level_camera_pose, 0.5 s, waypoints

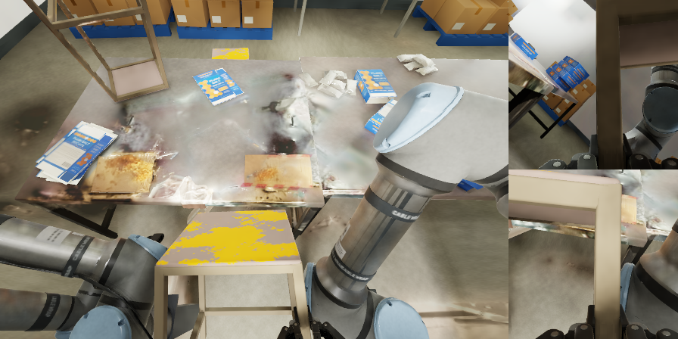R 100 503 -28, 4 74 67, 99 -13 9, 21. L -162 747 131, 96 -22 18, -3 -70 -71, 21. Camera 1428, 1 86 52, 100 -1 0
R525626243504574567599487509021 L459687283596478518497430429021

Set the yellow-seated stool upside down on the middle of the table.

R529617249505581559599489508000 L464682284596480517495423437000
